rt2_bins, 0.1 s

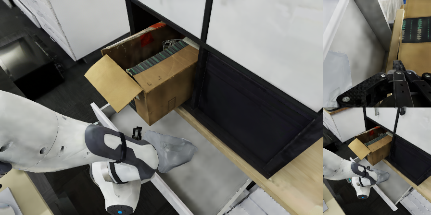R 563 -78 57, 66 64 -40, 37 18 91, 0. Camera 357 -456 815, 37 43 -82, 73 -68 -3

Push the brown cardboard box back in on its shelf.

0 128 134 129 128 126 127 254
